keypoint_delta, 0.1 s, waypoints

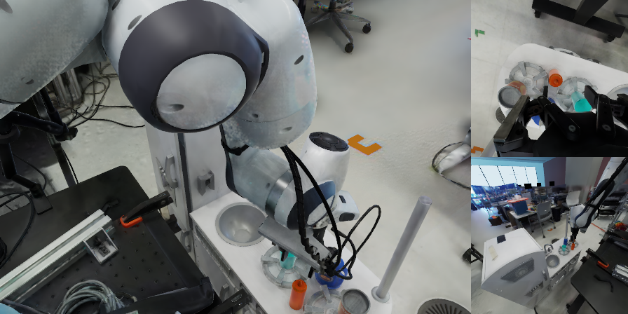R 140 761 474, -6 100 -8, -80 0 61, 66. Camera 924, 0 67 74, 100 0 0

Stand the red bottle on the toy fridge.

R508512499507499500498500502
